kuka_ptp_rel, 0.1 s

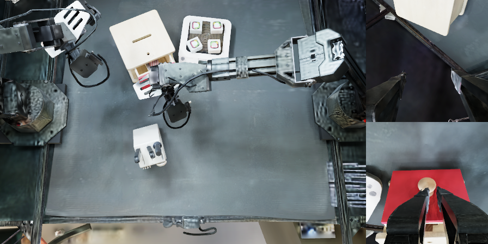R joints -1 38 -25 -18 68 -109, 73 90 77, 28 15 -95, -42 91 2, 7. L joints 11 -38 41 35 63 58, 164 247 248, 57 -32 -76, -36 73 -58, 52. Camera -282 14 964, 26 1 -97, -1 -100 -1

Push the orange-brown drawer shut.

R: PTP_REL {A1 -0.33, A2 0.39, A3 -0.68, A4 0.07, A5 0.23, A6 -0.48}
R: GRIP(7.1)
